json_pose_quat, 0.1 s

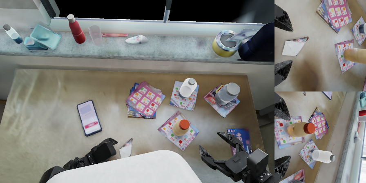R 268 -273 155, 67 46 -58, 57 -83 -1, 84. L 216 59 49, 32 -53 -79, -85 -52 0, 70. Camera 159 -12 895, 36 2 -93, 5 -100 0
{"right": {"position": [0.268, -0.273, 0.155], "rotation": [0.139, -0.848, -0.261, -0.439], "gripper": 0.084}, "left": {"position": [0.216, 0.059, 0.049], "rotation": [0.160, 0.825, -0.462, 0.283], "gripper": 0.070}}

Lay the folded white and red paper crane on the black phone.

{"right": {"position": [0.268, -0.274, 0.155], "rotation": [0.139, -0.848, -0.262, -0.440]}, "left": {"position": [0.215, 0.055, 0.043], "rotation": [0.157, 0.829, -0.456, 0.284]}}
